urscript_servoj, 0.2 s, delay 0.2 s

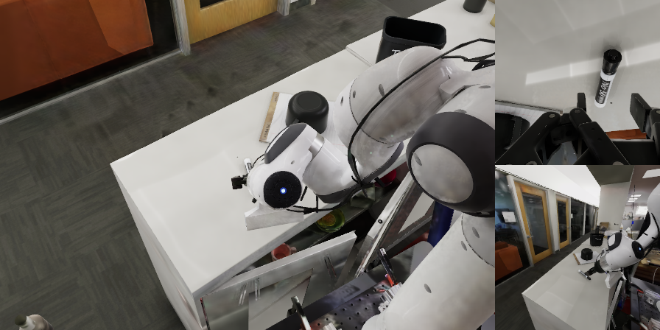R joints 13 0 -3 -149 -110 161 132, 486 88 54, 62 -19 -76, 29 96 1, 45. Camera -69 403 922, 54 -29 -79, -47 -88 0
servoj([0.2352, 0.0035, -0.0496, -2.6083, -1.9222, 2.8153, 2.2981])
rq_move(119)

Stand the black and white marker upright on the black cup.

servoj([0.2233, 0.1245, -0.0482, -2.5183, -2.0076, 2.8176, 2.3847])
rq_move(118)
